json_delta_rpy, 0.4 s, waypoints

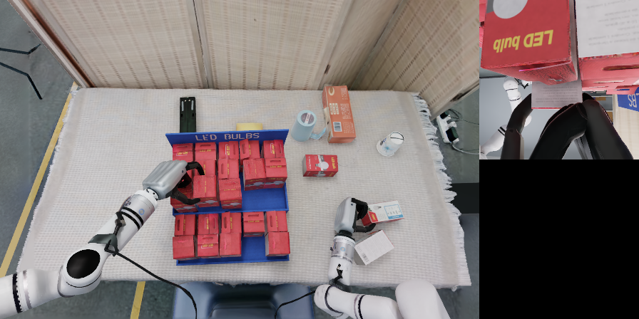R 380 -410 41, 0 -78 -63, 97 14 -17, 58, tips -36 89 124, -48 137 137, -41 83 78, -53 81 63, -67 76 50. L 421 104 215, -12 -86 -50, 99 -15 2, 57, tips 31 84 127, 50 131 142, 41 79 82, 51 81 63, 66 81 50. Camera 217 -2 872, 40 0 -92, -1 -100 0

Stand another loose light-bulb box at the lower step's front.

{"right": {"position": {"x": 0.5, "y": 0.9, "z": 0.5}, "rotation": {"roll": 0.2, "pitch": 0.2, "yaw": 0.8}, "grip": 0.51, "thumb": {"thumb_x": -0.2, "thumb_y": -0.4, "thumb_z": 0.4}, "index": {"index_x": 0.0, "index_y": 0.3, "index_z": 0.0}, "ring": {"ring_x": 0.0, "ring_y": 0.0, "ring_z": -0.1}, "little": {"little_x": 0.0, "little_y": 0.0, "little_z": -0.1}}, "left": {"position": {"x": 0.0, "y": 0.0, "z": -10.0}, "rotation": {"roll": 0.1, "pitch": 0.2, "yaw": 0.1}, "grip": 0.76, "thumb": {"thumb_x": 0.8, "thumb_y": -2.2, "thumb_z": 2.0}, "index": {"index_x": -0.5, "index_y": 7.6, "index_z": 0.5}}}
